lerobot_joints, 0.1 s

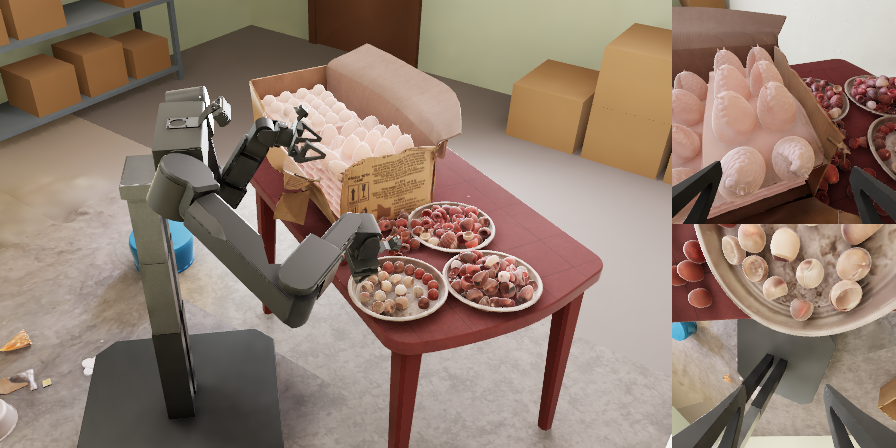R joints -64 48 76 -106 -100 -41 73, 401 -180 131, -10 33 -94, 19 -92 -34, 60. L joints 6 -8 6 142 9 2 -80, 360 240 264, 93 1 -37, 0 -100 -1, 99. Camera 172 -1542 1217, 11 82 -56, 99 -13 0
{"right_j1.pos": -64.4, "right_j2.pos": 48.0, "right_j3.pos": 75.8, "right_j4.pos": -105.8, "right_j5.pos": -99.5, "right_j6.pos": -41.3, "right_j7.pos": 72.9, "right_grip.pos": 60, "left_j1.pos": 5.7, "left_j2.pos": -7.8, "left_j3.pos": 5.8, "left_j4.pos": 142.3, "left_j5.pos": 9.1, "left_j6.pos": 2.1, "left_j7.pos": -80.1, "left_grip.pos": 99}

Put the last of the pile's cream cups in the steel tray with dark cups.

{"right_j1.pos": -65.1, "right_j2.pos": 48.4, "right_j3.pos": 75.1, "right_j4.pos": -106.2, "right_j5.pos": -99.9, "right_j6.pos": -41.5, "right_j7.pos": 73.1, "right_grip.pos": 61, "left_j1.pos": 5.7, "left_j2.pos": -7.8, "left_j3.pos": 5.8, "left_j4.pos": 142.3, "left_j5.pos": 9.1, "left_j6.pos": 2.1, "left_j7.pos": -80.1, "left_grip.pos": 99}
